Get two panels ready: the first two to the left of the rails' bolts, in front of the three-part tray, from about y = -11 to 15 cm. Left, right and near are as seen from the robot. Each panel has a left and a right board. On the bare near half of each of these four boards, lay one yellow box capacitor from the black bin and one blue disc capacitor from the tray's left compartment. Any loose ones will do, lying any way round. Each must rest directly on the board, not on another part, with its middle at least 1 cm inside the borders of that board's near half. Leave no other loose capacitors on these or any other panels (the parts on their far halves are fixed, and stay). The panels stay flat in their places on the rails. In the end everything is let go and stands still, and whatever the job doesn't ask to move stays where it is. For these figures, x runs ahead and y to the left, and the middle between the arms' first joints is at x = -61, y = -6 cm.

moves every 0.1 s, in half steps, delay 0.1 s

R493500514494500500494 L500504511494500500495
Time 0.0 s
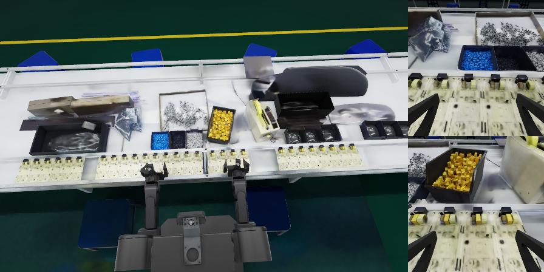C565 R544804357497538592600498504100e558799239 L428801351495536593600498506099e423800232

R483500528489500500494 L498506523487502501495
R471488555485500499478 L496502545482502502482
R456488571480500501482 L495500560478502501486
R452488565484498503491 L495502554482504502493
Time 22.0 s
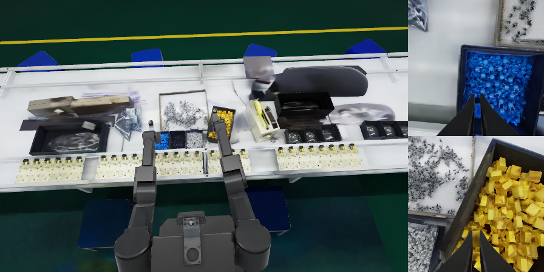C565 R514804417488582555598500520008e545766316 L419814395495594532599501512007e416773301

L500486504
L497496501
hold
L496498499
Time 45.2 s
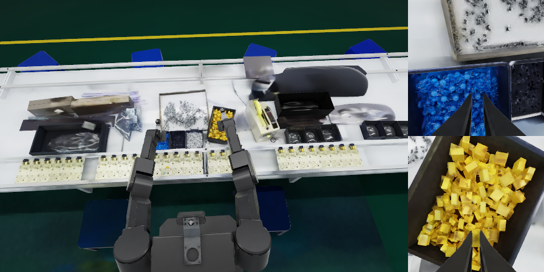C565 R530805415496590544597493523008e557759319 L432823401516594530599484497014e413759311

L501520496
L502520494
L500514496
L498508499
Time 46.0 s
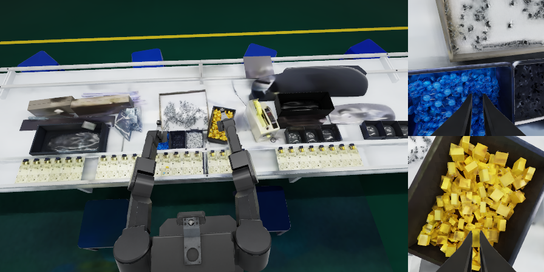C565 R530805415496590544597493523008e557759319 L433825401516594530599484497014e414759312

L500506496
L500506496
L501506496
L501504498
L501504498
L499504497
L501504498
hold
L501502498500500500487
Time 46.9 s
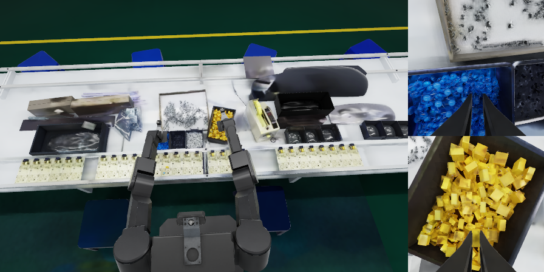C565 R530805415496590544597493523008e557759319 L433825401516594530599484497014e414759312

L501504498500500500487
L503500499500502500495
L502500501500500500494
L502500501500500500494
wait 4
L502484501
L502468501
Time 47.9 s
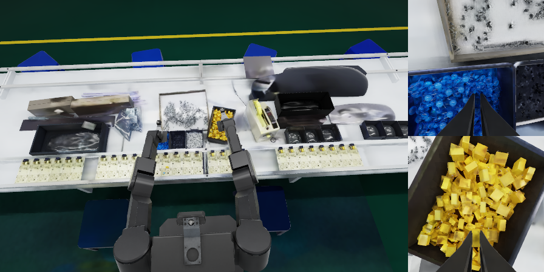C565 R530805415496590544597493523008e557759319 L433824401516594529599484497007e413760311

L502446501507500511494
L495438496513498522494
L495446492513500522494
L493454491513500518494
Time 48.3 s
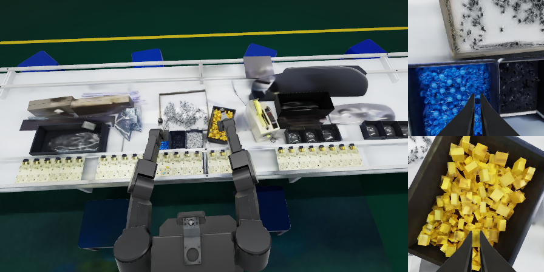C565 R530805415496590544597493523008e557759319 L434817399505595532600495499007e413762309

L492468499509502510494
L492486499505502504494
L484498496
L484500496
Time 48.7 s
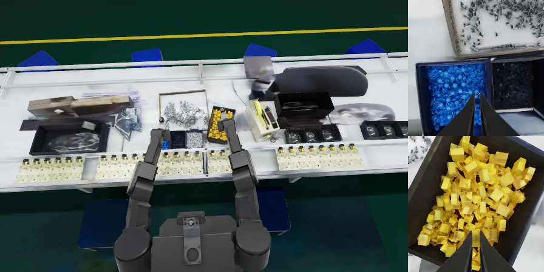C565 R530805415496590544597493523008e557759319 L435813400502593535600499498007e411764307

L482500496
L482500496
L486500497
L494500500
hold
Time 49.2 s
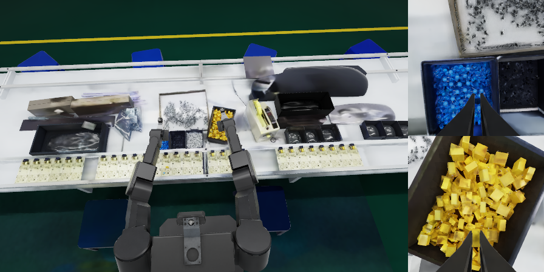C565 R530805415496590544597493523008e557759319 L433813399501594535600500498007e410765305

hold
L508496484504504500494
L514494467507510498494
L522494446510516497494
L527490438514518497494
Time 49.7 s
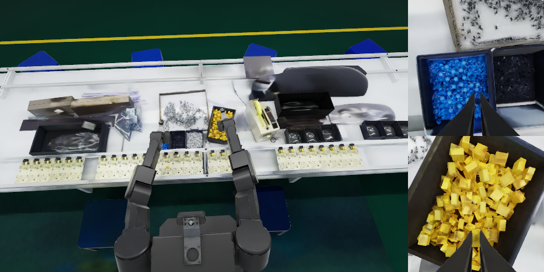C565 R530805415496590544597493523008e557759319 L435813393503593538600499493007e408769300

L534482438516518497494
L538482437514518497494
L538482439511516498494
L534486436511514498494
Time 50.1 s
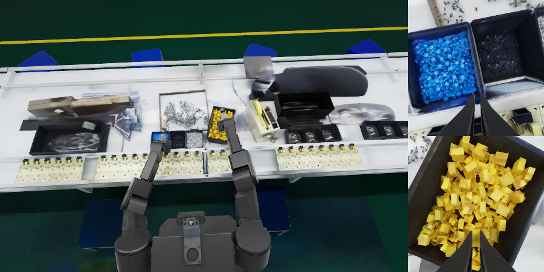C565 R530805415496590544597493523008e557759319 L442811378510589545598499481007e402778287

L537492435509512499494
L536494432504508500494
L539492436505506498494
L539492436505508498494
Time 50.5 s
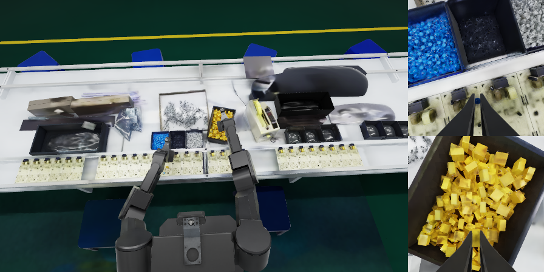C565 R530805415496590544597493523008e557759319 L447811367512587548597499477007e400783279

L538496431504508500494e487512461
L536498432504506500494e486510463
L536498432504508500494
L538500433505508498494
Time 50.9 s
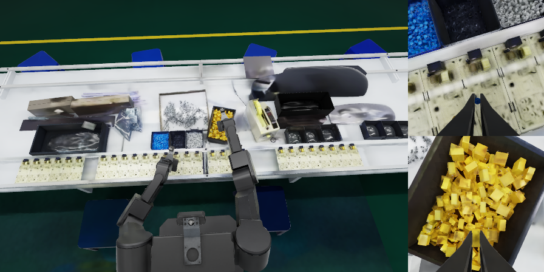C565 R530805415496590544597493523008e557759319 L454811352514586550596500473007e399786270

L534502438504508500495
L523520451
L515534465
R492496482500498500494 L506536477
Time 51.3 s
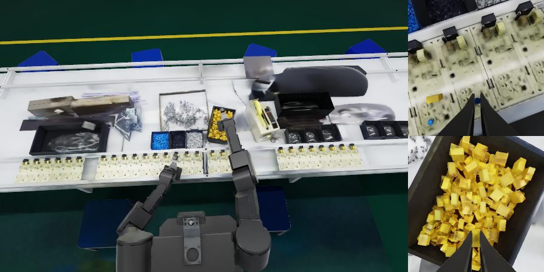C565 R530805415496590544597493523008e557761318 L458814344516584551596500471007e399789264

R482492463501494503494 L502530488
R464492448505488504494 L498514499
R469496439505488504494 L497512501
R467490439507488503494 L498510499
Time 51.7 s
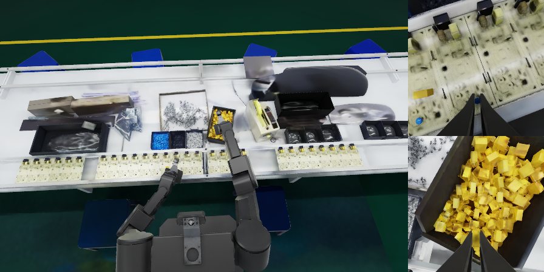C565 R523804406491590543595495530008e558767313 L459816343516584551595500470007e400789261

R480486463506492502494 L498508499
R471490468507486503494 L498508499498500499514e493494508
R462496460507482505494 L498508499498500499508e491494507
R451502448507478505494 L497506501497500501506
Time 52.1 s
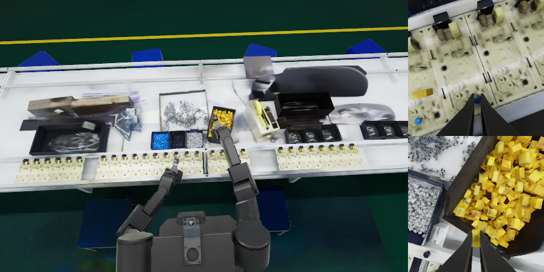C565 R514801397483587546592497539008e559774306 L458818342516585550595500470015e399789261

R469514458502484501494 L500498504
R465510461503484503494 L503484510
R455502460505482504494 L501472515
R445506447505478504494 L500460523
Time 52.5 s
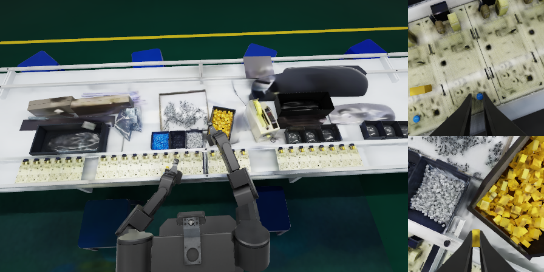C565 R506802390475585546587499550008e559778302 L458817342514586549596501471015e399788263

R460512459501484503494 L503466520
R457510461503484503494 L493470536503498497500
R446504456504480506494 L482472553500496496500
R434508443504476506494e501514481 L466468575501492498500
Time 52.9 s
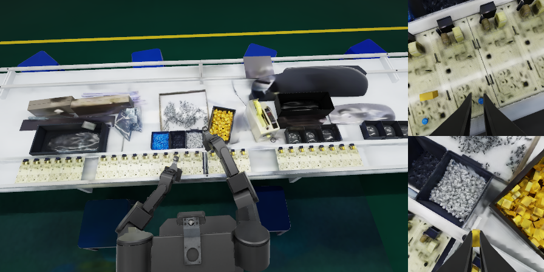C565 R498804383467583544581500559008e559780299 L456812349515586549596499472015e398786267

R451510458503484503494e502508488 L473478554502494501500e487476542
R455506460504482501494 L474490548500494500500e488476538
R448504455504480506494 L468498556497494501500
R436510442504476506494 L456496573497492501500
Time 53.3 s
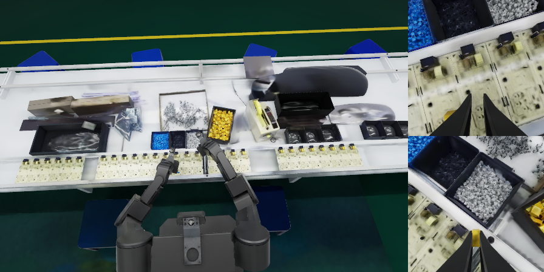C565 R489804375459581543573500569008e559782297 L451811359514587548597498475015e397783274

R457514456501484503494 L470494553500494500500
R451508458502484505494 L469494550500492500500
R438502454504480508494 L468498556498492499500
R423506437504476508494 L458494574498490499500
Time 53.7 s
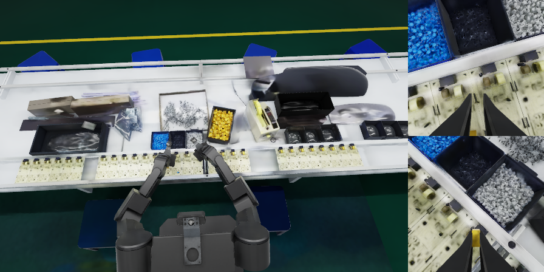C565 R483805370454579541566500575008e558784294 L446812367512587547597499478015e397780280

R441508452500482506494 L471490555499492497500
R447506454500482504494 L477498549497490497500
R443502453504480506494 L480504554495488496500
R428506441506476507494 L472500571495482496500
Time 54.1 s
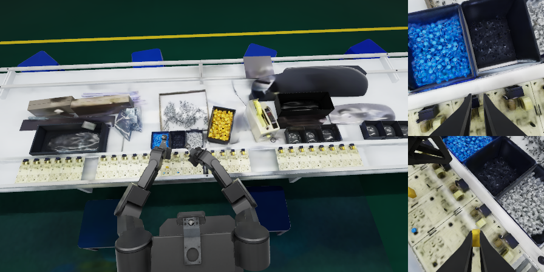C565 R474806362446576536556500583008e556785293 L440813377510589545599498484015e398776286

R443506451502482505494 L479494552499488497500
R448508455500482504494 L477504549497484497500
R444506456504480506494 L475514557493478495500
R436512448504478506494 L472510569491474495500
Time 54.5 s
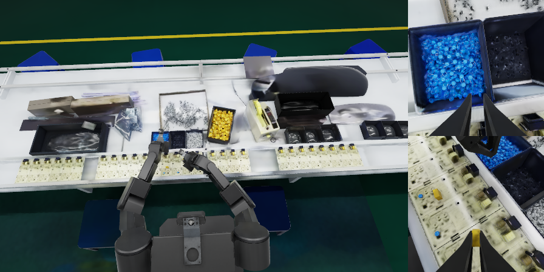C565 R464807355439573531545500589008e553787292 L434815387506590543600496494015e402772294

R441528457500484504494 L472508571491472495500
R454544470497494501494 L469520565489470494500
R471546481 L476520547491478497500
R479538482 L488526527490490498500
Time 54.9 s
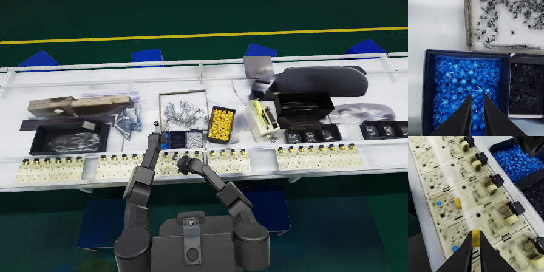C565 R456811350435571528539500592008e550787292 L429818399501592539599494512015e409766304

R485528488 L491534518490496498500
R491520490 L497524509493496497500
R490514488 L502504505
R488508487498496499519 L504492506
